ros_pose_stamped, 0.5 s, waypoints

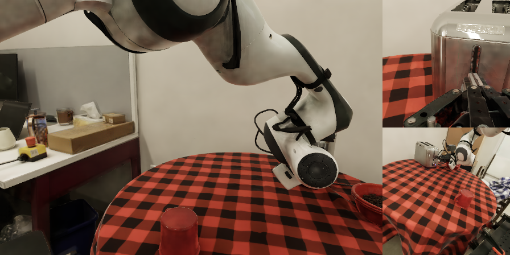R 876 -73 120, 89 38 -24, 39 -92 -1, 0. Camera 129 -316 384, 68 70 -24, 72 -70 1
pose: {position: {x: 0.8762, y: -0.0730, z: 0.1195}, orientation: {x: -0.773, y: -0.157, z: -0.602, w: 0.126}}
gripper: {position: 0.0000}

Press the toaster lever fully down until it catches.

pose: {position: {x: 0.8731, y: -0.0721, z: 0.0957}, orientation: {x: -0.775, y: -0.158, z: -0.599, w: 0.125}}
gripper: {position: 0.0004}
